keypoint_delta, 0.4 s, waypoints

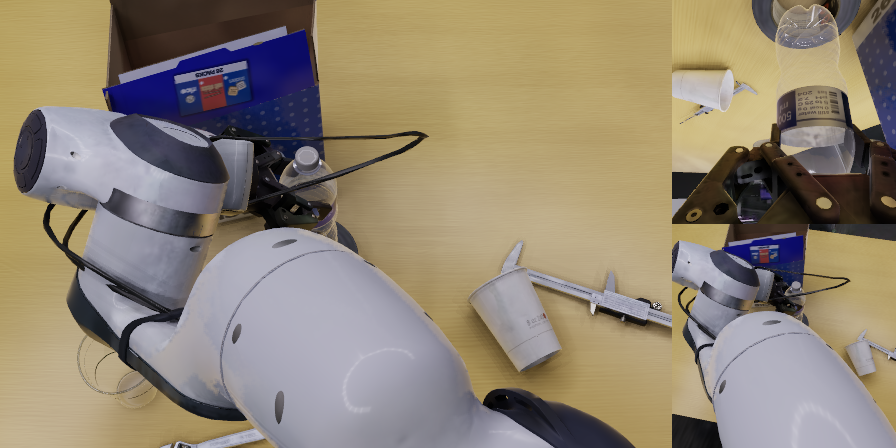R -31 797 511, 63 70 33, -47 0 88, 62. Camera 1001, 0 86 51, 100 0 0

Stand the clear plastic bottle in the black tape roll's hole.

R496553501484497537522497465
